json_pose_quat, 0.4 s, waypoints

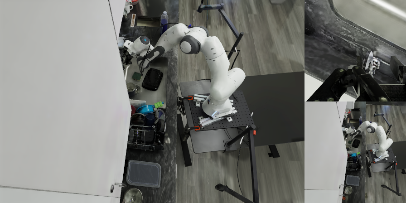R 632 -479 91, 51 -23 -83, -14 93 -34, 50. Camera 528 568 1369, -6 -45 -89, -99 11 1
{"arm": {"position": [0.632, -0.479, 0.091], "rotation": [0.250, -0.111, 0.950, -0.151], "gripper": 0.050}}

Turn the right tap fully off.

{"arm": {"position": [0.633, -0.488, 0.092], "rotation": [0.246, -0.122, 0.949, -0.154]}}
